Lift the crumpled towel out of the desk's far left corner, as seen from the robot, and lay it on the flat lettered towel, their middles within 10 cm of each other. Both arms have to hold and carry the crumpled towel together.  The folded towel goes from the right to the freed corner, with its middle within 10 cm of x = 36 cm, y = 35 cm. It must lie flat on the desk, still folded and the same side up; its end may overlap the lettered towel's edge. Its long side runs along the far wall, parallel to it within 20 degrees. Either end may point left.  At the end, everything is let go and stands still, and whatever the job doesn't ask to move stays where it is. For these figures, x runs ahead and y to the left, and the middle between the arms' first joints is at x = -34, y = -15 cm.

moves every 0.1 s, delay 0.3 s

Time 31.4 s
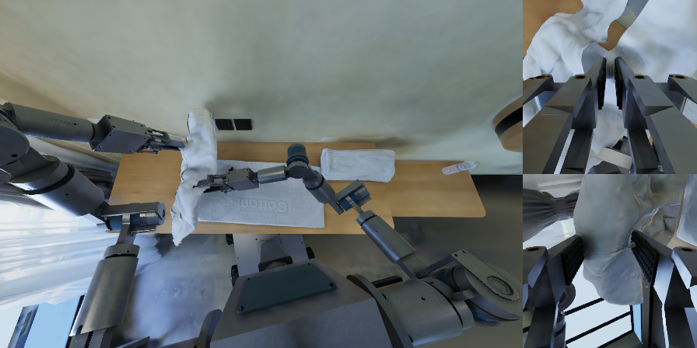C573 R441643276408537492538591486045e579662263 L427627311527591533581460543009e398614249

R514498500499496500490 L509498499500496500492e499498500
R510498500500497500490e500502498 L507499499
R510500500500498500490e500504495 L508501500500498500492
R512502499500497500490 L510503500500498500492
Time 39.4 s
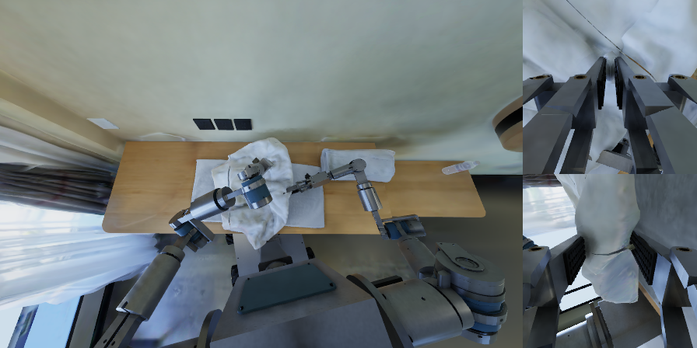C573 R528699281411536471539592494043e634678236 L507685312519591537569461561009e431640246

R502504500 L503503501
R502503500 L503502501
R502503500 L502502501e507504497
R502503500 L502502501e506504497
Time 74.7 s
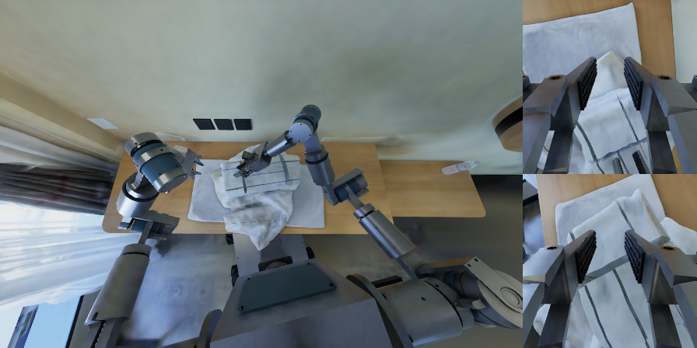C573 R472664299443582497526522594031e566645270 L432659300488597520524483596031e401625248

R511492501 L512499499498500501500
R512495501 L512500499
R514498501500500499500 L514501499498500501500
R514499501 L514501500498499500500
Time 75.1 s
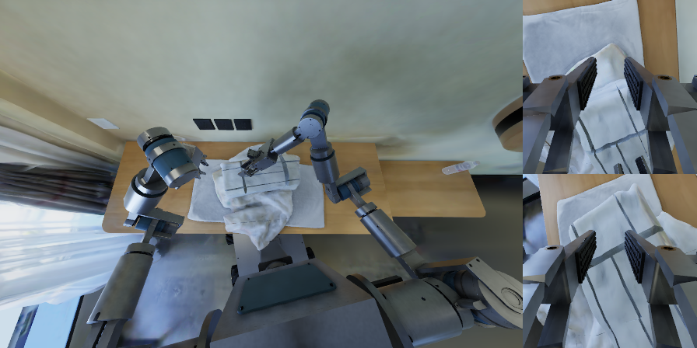C573 R477661299444583496526522594031e568644272 L437659300488598517523486596031e406623250

R514498501 L514501500498499500500e507491504
R514498501500500499500 L515501499498500501500e507490504
R514499500e501501499 L515501499498500501500
R514499500e501502499 L514501500498499500500
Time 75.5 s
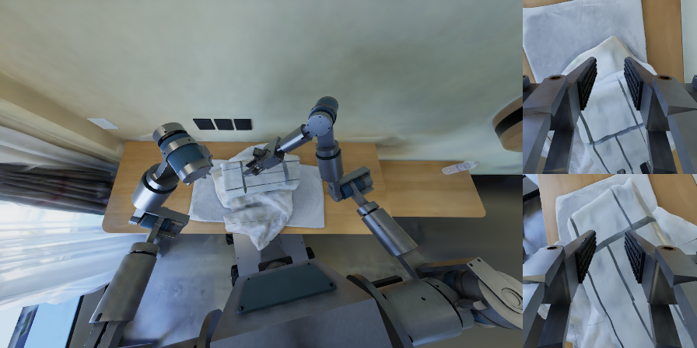C573 R482659299444583497526521594031e571644273 L443659300487598514522489597031e411622252

R510499500 L511501500
R510500501500499499500 L509502500499500500500
R513501501 L509503500498500500500
R515501501 L509503500
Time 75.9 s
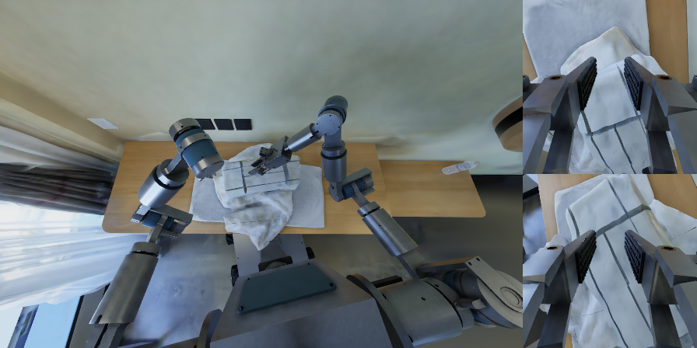C573 R489658300445583497526521594031e572645273 L449660299486598511521493597031e415618253

R515501500500500499500 L510503500499500501500
R514501500e501502499 L510503501e506494502
R514501501e501502499 L510503501498500500500e505494502
R514501501499500499500 L509503500
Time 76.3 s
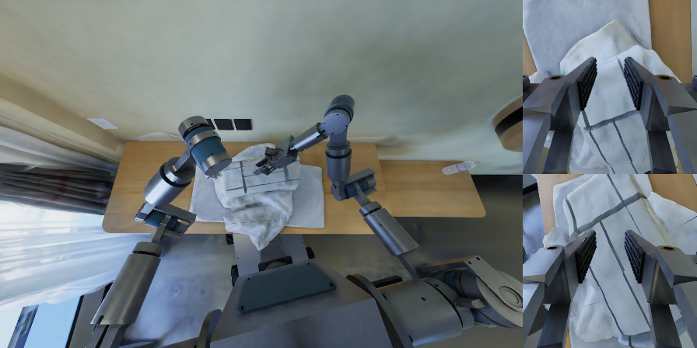C573 R493659300446584496525520595031e575646274 L452661299486599509521494598031e418618253

R513501501 L509503500
R513501501500500499500 L506503501
R514500500 L504503501499500500500
R514500500500499499500 L504503501
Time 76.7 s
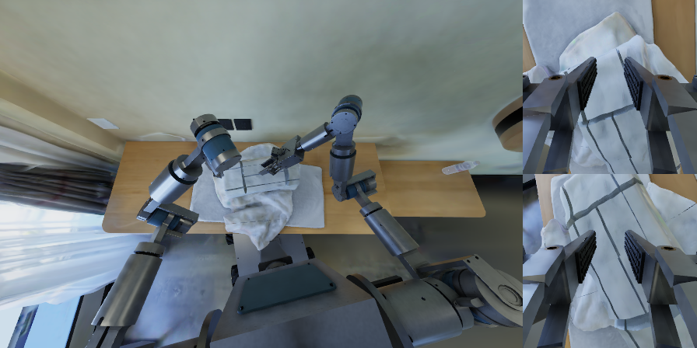C573 R500659300447585496525520595031e577647274 L457662299485599507521497598031e421616254

R514501501 L504503501
R514501501e502502499 L503503500
R514501501500500499500e501502499 L503503500
R514501500 L504503501499500500500
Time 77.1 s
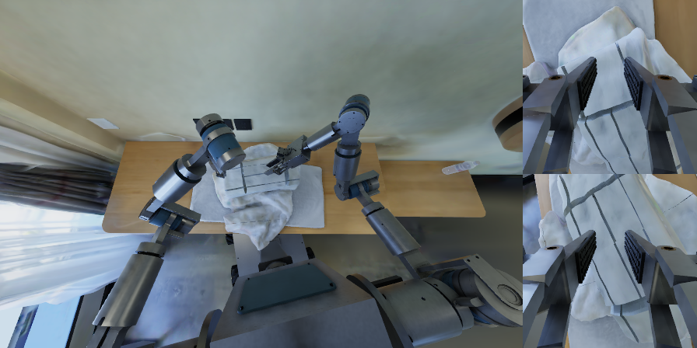C573 R506660300448585496524520595031e579648275 L459663300485599506521498598031e423616254

R513501500500500499500 L504503501
R514501501 L502501501
R514501501500500499500
R514501501
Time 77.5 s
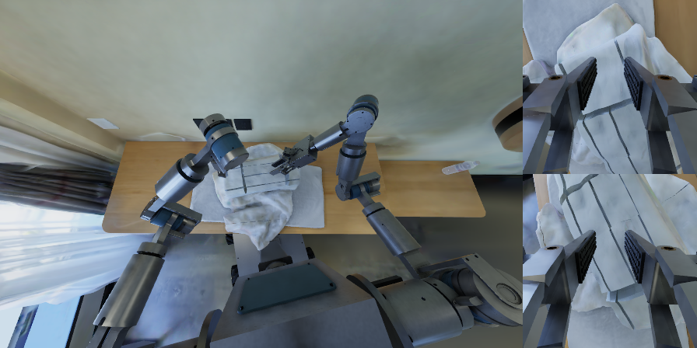C573 R512661300449586496524519595031e581649274 L460664300485599505521498598031e424616254

R514501500500499499500
R515501501
R514501501 L500500500
R514501501500500499500
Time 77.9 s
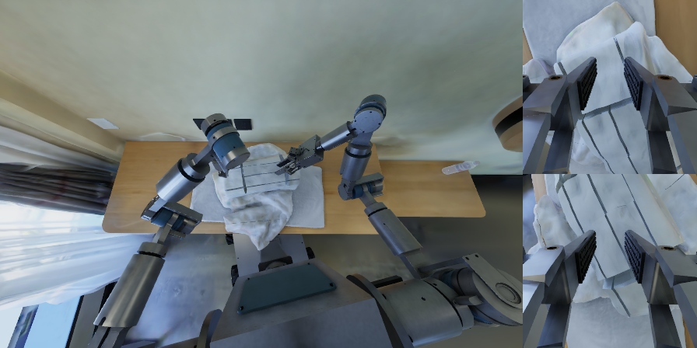C573 R517661301450587496524519595031e584650275 L460665300485599505521498598031e424616254

R513500500
R513500500500500499500
R514501501
R515501501500500499500e514499505
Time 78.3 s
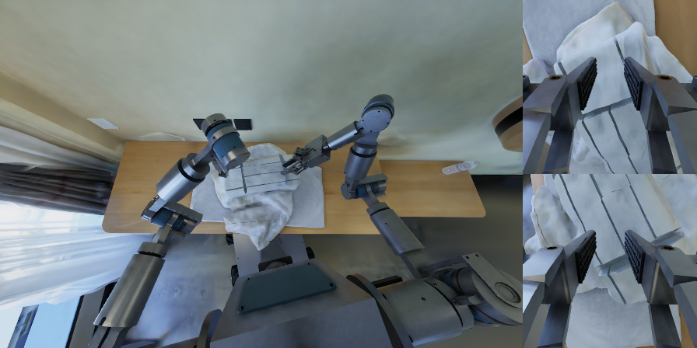C573 R523662301452587495523518595031e587650276 L460665300485599505521498598031e424616254

R515501501e515499505
R514501501500499499500
R514501501
R514501501500500499500
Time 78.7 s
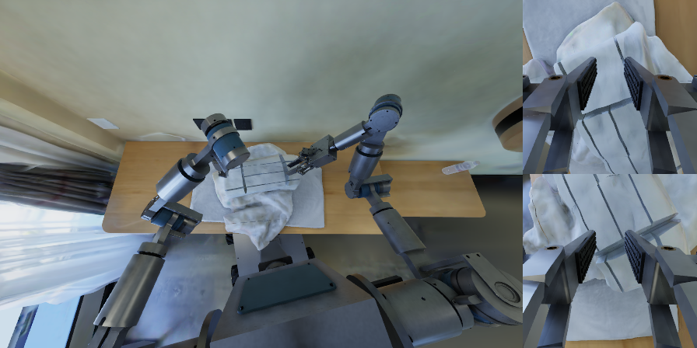C573 R529662301453588495523518596031e592651276 L460665300485599505521498598031e424616254

R513500501
R513500500499500499500e515498504
R514501500e518498504
R515501501500499499500
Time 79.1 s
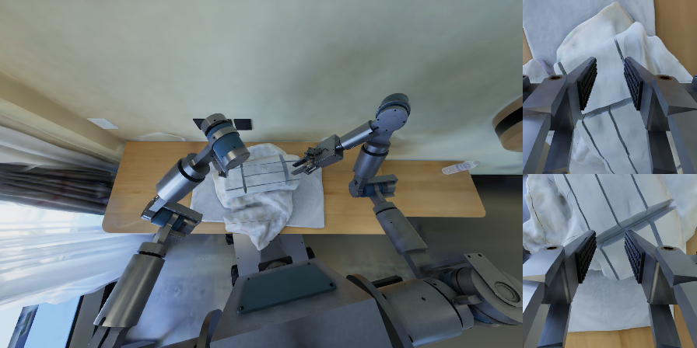C573 R534663301454589495523517596031e595651277 L460665300485599505521498598031e424616254

R515501501
R514501501
R514501501500500499500
R514501501e518497503
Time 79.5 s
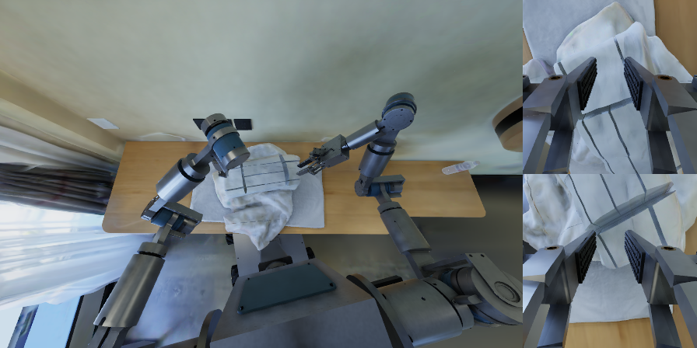C573 R541664301455589494522518596031e602651278 L460665300485599505521498598031e424616254

R513500501e519497503
R513500501500500499500
R511500501
R509500500
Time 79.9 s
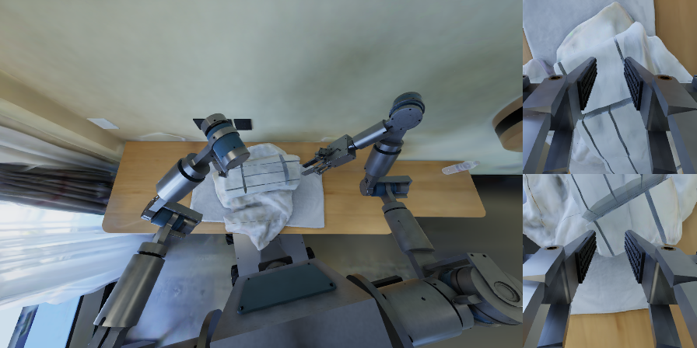C573 R547665301456590493522518596031e607651278 L460665300485599505521498598031e424616254

R509500500500500499500
R508501501e515497502
R507500501e517496502
R507500501
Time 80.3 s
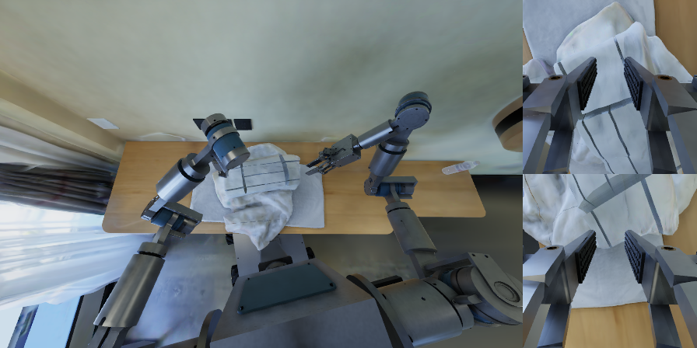C573 R551665301457590494522517596031e611651279 L460665300485599505521498598031e424616254

R506500500
R505500500
R505499501
R504499501500499499500e510496502
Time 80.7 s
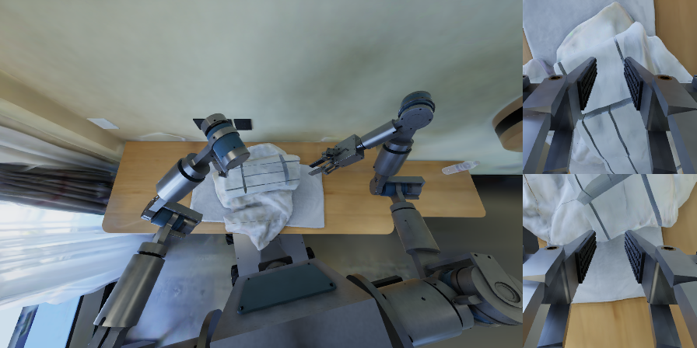C573 R554665301458590494522517596031e616650279 L460665300485599505521498598031e424616254

R503500500e511496502
R503499501
R503499500
R502500500
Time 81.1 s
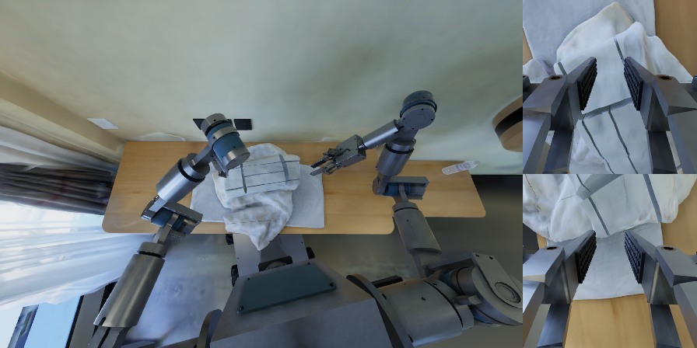C573 R556666301459591493521517596031e618650279 L460665300485599505521498598031e424616254

R502500501
R503499501
R503499500
R502500500e509498500
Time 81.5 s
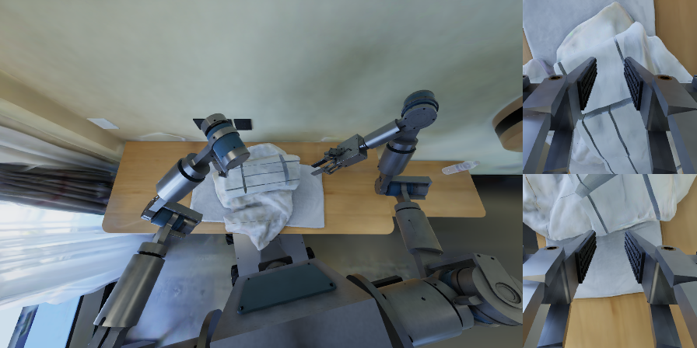C573 R557666301459591493521517596032e620649279 L460665300485599505521498598031e424616254

R502500500e510497500
R503499500
R502499501
R502500501
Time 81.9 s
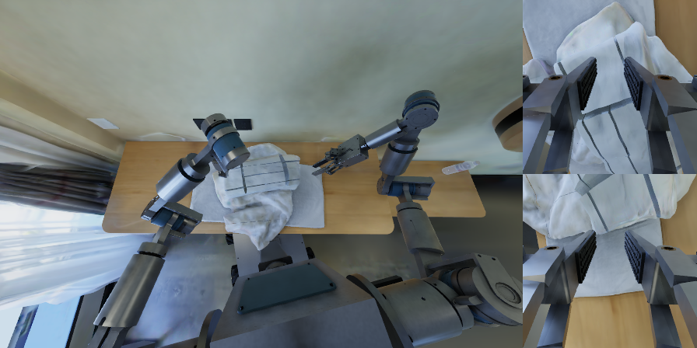C573 R558666301459591493521517596032e622649279 L460665300485599505521498598031e424616254

R503500500
R503499500
hold
hold
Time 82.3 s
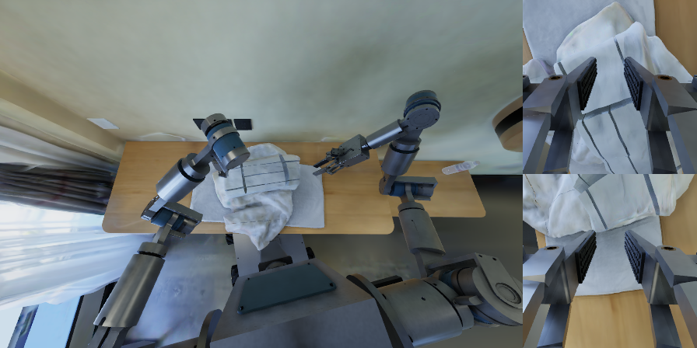C573 R559666301459591493521517596032e624649279 L460665300485599505521498598031e424616254

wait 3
L501503500
L502505500
L502506499
L502505499
L502504500
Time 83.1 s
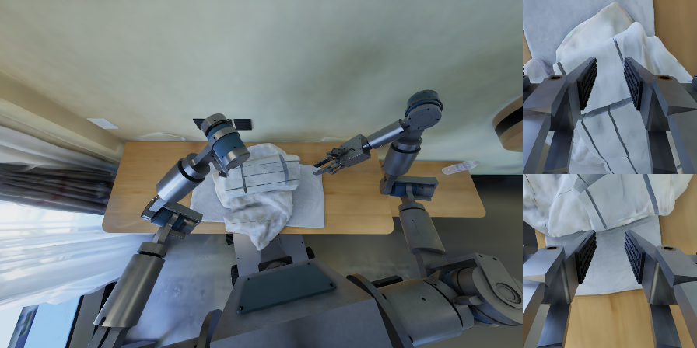C573 R560666302459591493521517596032e624649279 L460665300485599505521498598031e424616254

L502504500500499500500
L501503500
L501503500
L501503500
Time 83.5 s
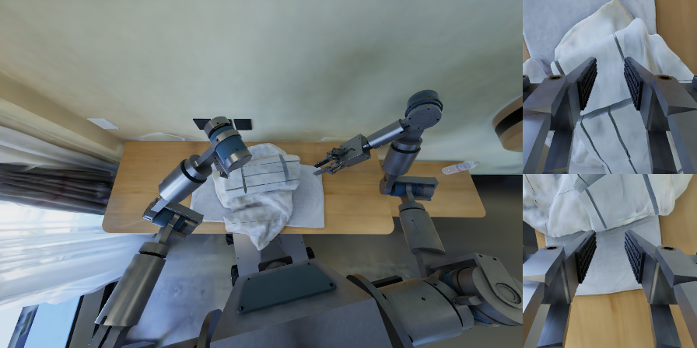C573 R560666302459591493521517596032e624649279 L461667300485599505521498598031e424617254

L501503500
L501502500
L501502500
L501502500
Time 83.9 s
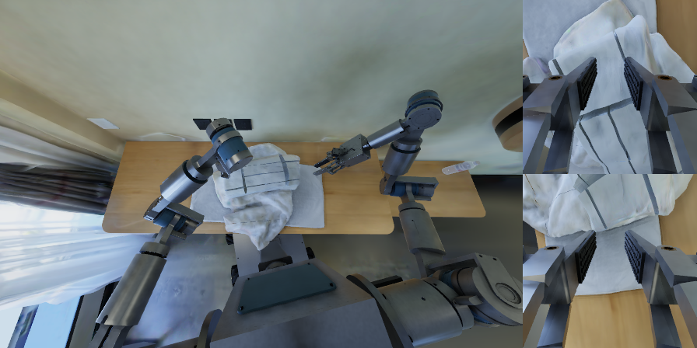C573 R560666302459591493521517596032e624649279 L462668300485599505521498598031e424618254

L501502500
L501503500
L501503500
L501502500
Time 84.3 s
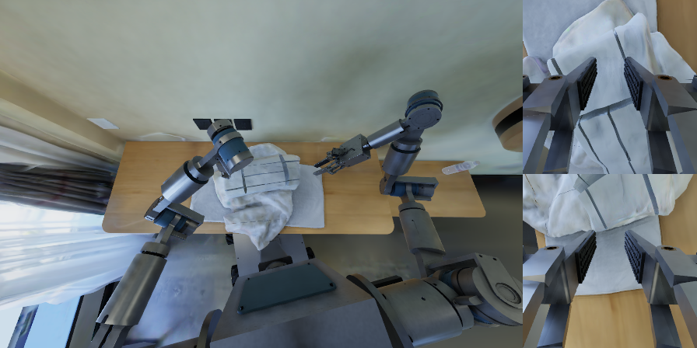C573 R560666302459591493521517596032e624649279 L462669300485599505521498598031e425618254

L501502500
L502502500
L501502500
hold
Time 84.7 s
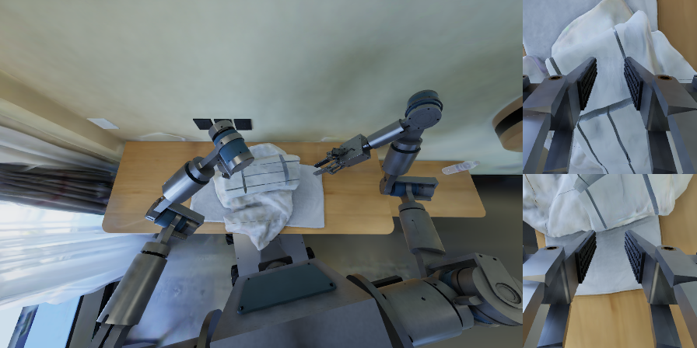C573 R560666302459591493521517596032e624649279 L462670300485599505521498598031e425619254

hold
hold
hold
L500501500
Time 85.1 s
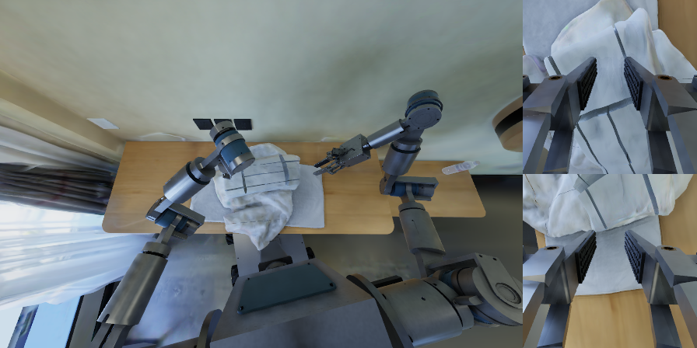C573 R560666302459591493521517596032e624649279 L463671300485599505521498598031e425619254

L500502500
L500503500
L500503500
L500502500
L500502500
L500503500
L500503499
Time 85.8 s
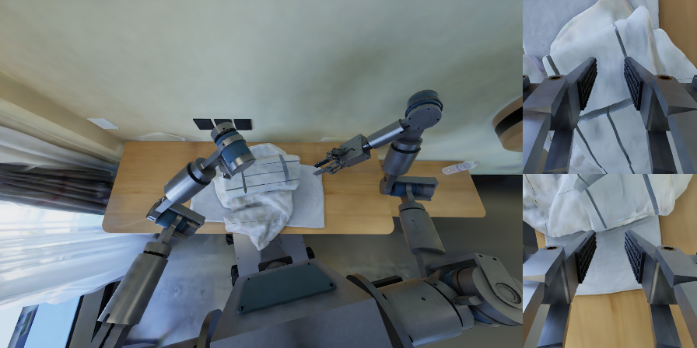C573 R560666302459591493521517596032e624649279 L463672300485599505521498598031e425620253

L500502500
L500502500
L500503500
L500503500
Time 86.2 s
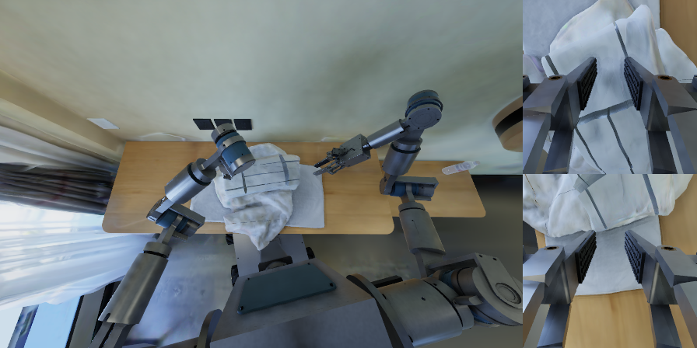C573 R560666302459591493521517596032e624649279 L463673300485599505521498598031e425620253

L500502500
L500502500
L500503500
L500503500
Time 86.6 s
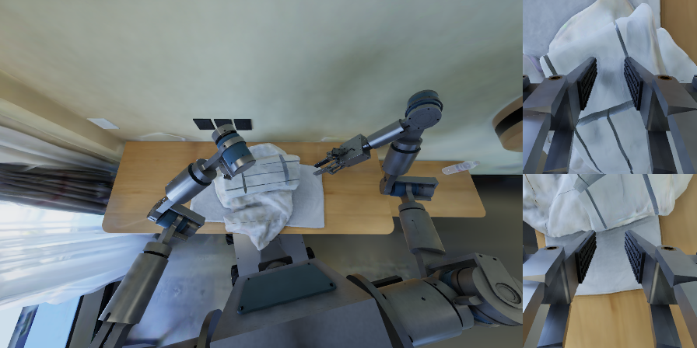C573 R560666302459591493521517596032e624649279 L463674300485599505520498598031e425621253

L500502500
L500502500
L500503500
L500503500
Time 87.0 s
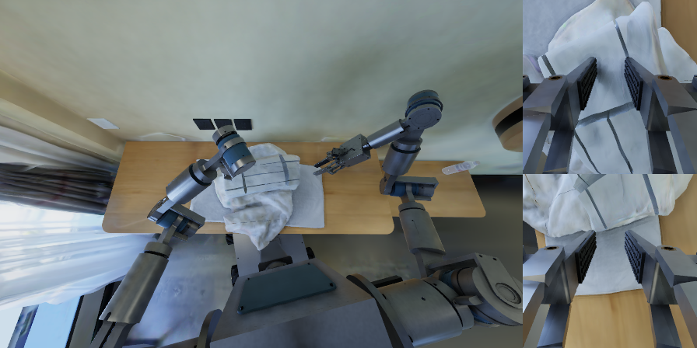C573 R560666302459591493521517596032e624649279 L463675300485599505520498598031e425622253

L500503500
L499503500
L500502500
L500502500
